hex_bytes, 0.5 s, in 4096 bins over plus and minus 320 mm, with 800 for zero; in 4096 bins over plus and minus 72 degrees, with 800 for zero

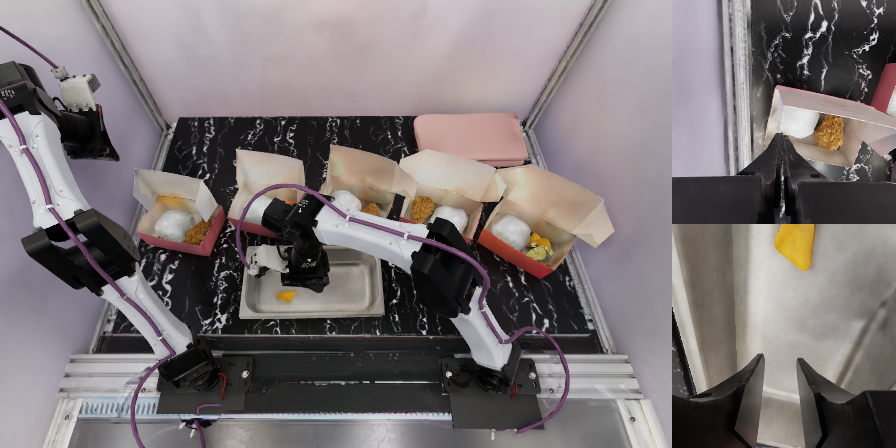R -56 785 306, -18 96 -20, -17 17 97, 29. L -490 597 531, 6 80 59, 100 -8 2, 0. Camera 853, -1 86 51, 100 1 0

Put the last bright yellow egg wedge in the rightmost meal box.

7FD80480180C7FB802AC97FE7F97FD7FD8047FAFFF
